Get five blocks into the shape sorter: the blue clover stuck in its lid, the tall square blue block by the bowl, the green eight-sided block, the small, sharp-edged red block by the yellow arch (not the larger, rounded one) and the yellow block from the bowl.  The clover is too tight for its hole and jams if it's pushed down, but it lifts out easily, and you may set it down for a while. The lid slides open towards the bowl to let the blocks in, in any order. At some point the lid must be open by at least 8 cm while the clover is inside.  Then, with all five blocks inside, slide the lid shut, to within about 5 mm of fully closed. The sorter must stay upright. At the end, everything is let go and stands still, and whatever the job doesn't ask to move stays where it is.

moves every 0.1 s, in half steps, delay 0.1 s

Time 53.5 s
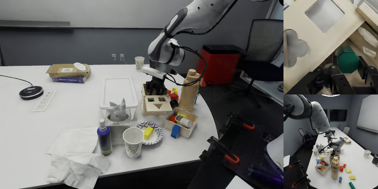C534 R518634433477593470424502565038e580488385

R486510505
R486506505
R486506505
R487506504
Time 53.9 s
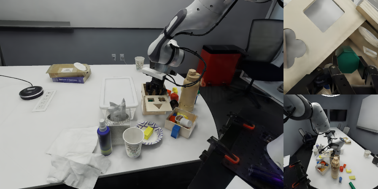C534 R518635433477593470424502565038e580489385

R490506504
R494506503
R499502501
hold
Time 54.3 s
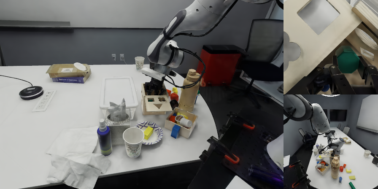C534 R516636433475593472425500566038e579490385

hold
hold
hold
R504498499500500500514
R506496494500500500512
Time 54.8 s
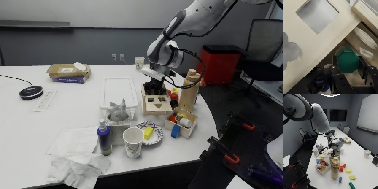C534 R516636433475593472425500566038e579490385

R514478497499500499512
R521460499499500499506
R530428508
R535398511500498497500
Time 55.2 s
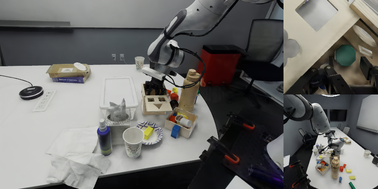C534 R516635435474593472426499567050e580489385

R535364508509498489500
R535342502516498479500
R538344461523498469500
R539356422528500462500
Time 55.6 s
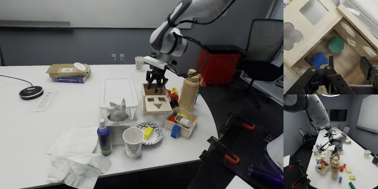C534 R518619441475594478425496566050e582480380

R541400386523500467500
R547440375520500472500
R555470375516502479500
R559488408513502485500
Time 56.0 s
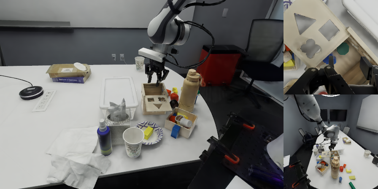C534 R518605428488598488423499564050e580465366

R559490414512504486500
R554486412513502488500
R549482403513502488500
R541480416512502489500
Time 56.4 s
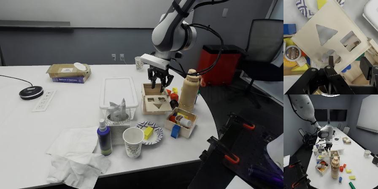C534 R522606416493599492423500564050e580459359

R540478412512502489500
R542476410512502489500
R545478402514502489500
R540478417511502492500
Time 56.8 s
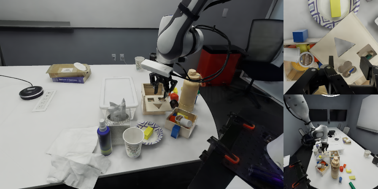C534 R525606404498600496422501563050e581455352

R540480412511502492500
R542480410513502490500
R543482406516502490500
R537482417513502493500
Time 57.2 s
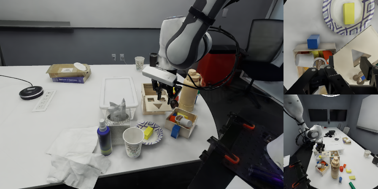C534 R528606392503600501422501562050e581452345

R540498420514502492500
R545514426517502489500
R551528426523500486500
R541524441517502489500
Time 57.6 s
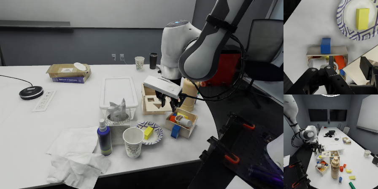C534 R532608381508599509421501561050e581450339

R536544465517500489500
R534562492520500489500
R538578511523500486500e401562454
R532574513521500488500
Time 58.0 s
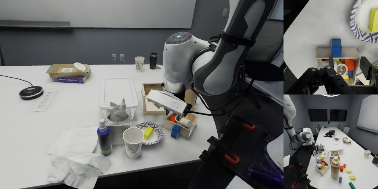C534 R537614375514598517420501560050e575452333

R524570516519500488500
R514560523519498491500
R508550528517500492500
R505540531514500495500
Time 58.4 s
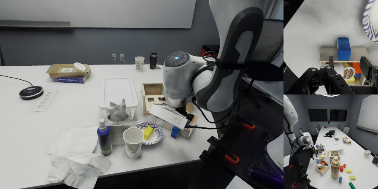C534 R542624376520595524420502559050e563461328

R504532527513500496500
R504524524511500497500
R502520520511500497500
R502516517509498497500
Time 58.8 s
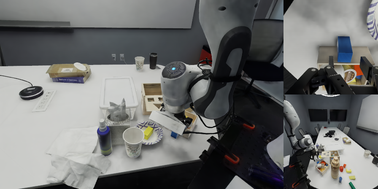C534 R543629378523593528420502559050e557467325

R501514516509498497500
R501514516509500497500
R500510514508500500500
R498504513507500502500
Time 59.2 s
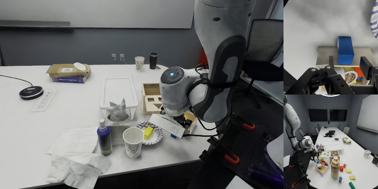C534 R544632379524592530419502559050e554471324

R497498511507500502500
R497496508
R497492508
R496492507
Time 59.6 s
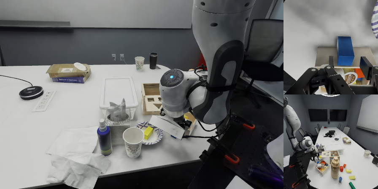C534 R544634380524592531419502559050e552472323

R497494506
R500496503
hold
hold
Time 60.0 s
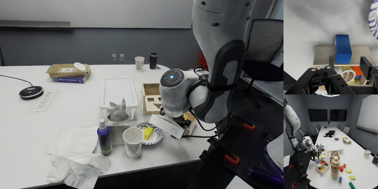C534 R543633381524591533419500559050e552472322

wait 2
R504512499499502499500
R506520500
R506522500499504499500
R504526502
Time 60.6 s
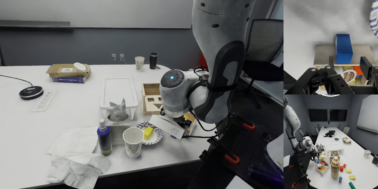C534 R544633381524591533419500559050e552473322

R500526503
R500528503
R498528504
R498528504
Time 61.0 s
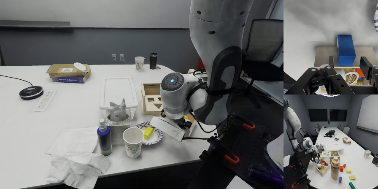C534 R545636382525591534419500559050e550475322

R500528503
R499522501
R497518500
R494512497
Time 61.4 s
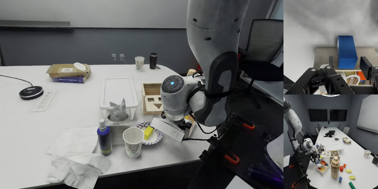C534 R546638383525591534419500559050e549478323

R493510496
R493508496
R494508494
R497506497
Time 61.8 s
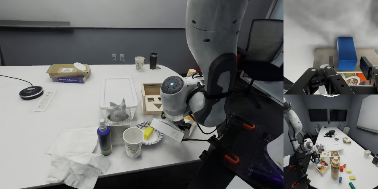C534 R546639383525591534419500559050e548479323

hold
hold
hold
hold
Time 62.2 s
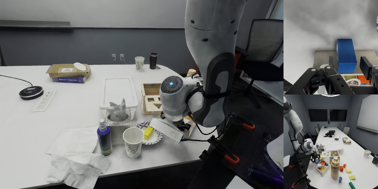C534 R545640383525591532421500561050e548479325

hold
hold
hold
R501498501500498500460
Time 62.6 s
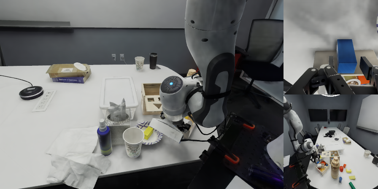C534 R545640382525591532420500561050e548479325

R501498501500498500460
R501498501500500500460
R501498501500500500463
R501498501500500500470
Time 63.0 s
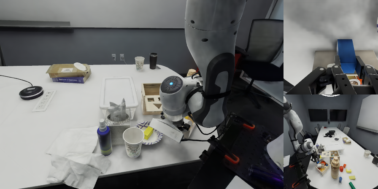C534 R545640382525591532420501560030e548479324

R503498500500500500470
R503498500500500500470
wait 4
R503482489
R505466479
R491426476
R475390474500502500490
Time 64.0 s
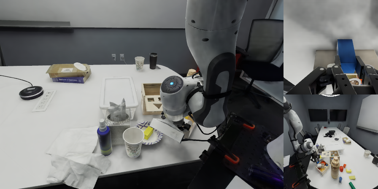C534 R546639382525591532420501560030e549477324

R457354478
R447330482499504501490
R461366482
R462364484496504501490
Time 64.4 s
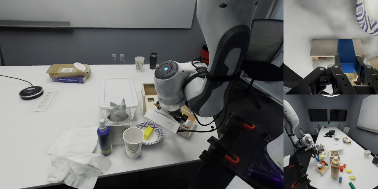C534 R540626382526590534420500560030e557466322

R464362485
R454364516497504500490
R443364541499504501490
R448402570
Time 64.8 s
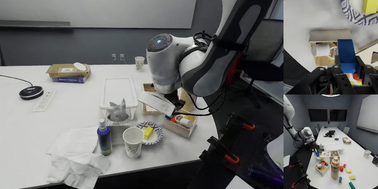C534 R533605382526591533422500562030e572453323

R457442585500504500490
R465478594
R476496576
R471508577503502497490
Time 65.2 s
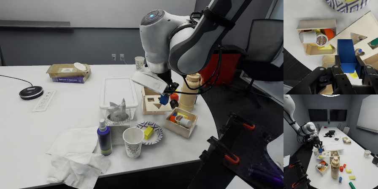C534 R527595394525592531423500563030e577450327

R466514580504502496490
R458516590
R463514577
R461516581503502497490
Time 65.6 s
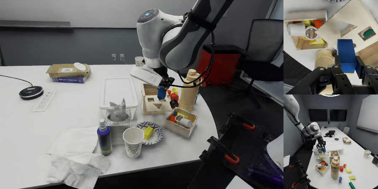C534 R525595405526591531423500564030e572454330

R460516583
R457516588
R462514576
R464514570500502497490
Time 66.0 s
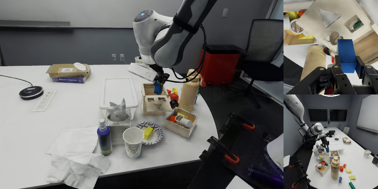C534 R523597415526591532424499565030e567458334

R466512557
R468512550
R469510543
R471510536
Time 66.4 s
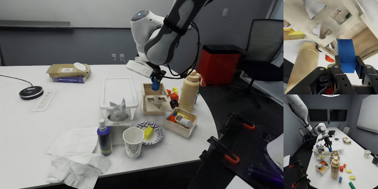C534 R520598426526591532424499565030e563463338

R472510529
R475508524
R477508522500502497490
R478508521e480526508
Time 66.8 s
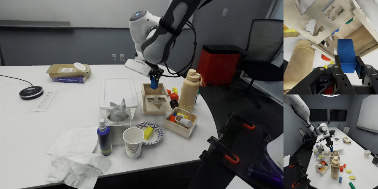C534 R519598430527591532424499565030e562465340

R477508519
R480508517
R483506514
R486504508
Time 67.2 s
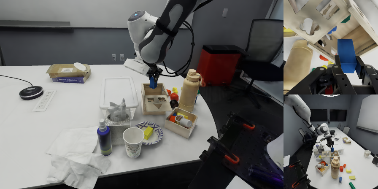C534 R518599432527591532425500566030e560467341

R486504505
R487502504
R487502504
R489502503
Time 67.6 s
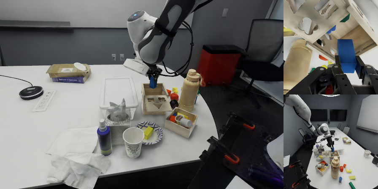C534 R517599433527591532425500566030e560468342

R490504501
R493504498
R497504497
hold
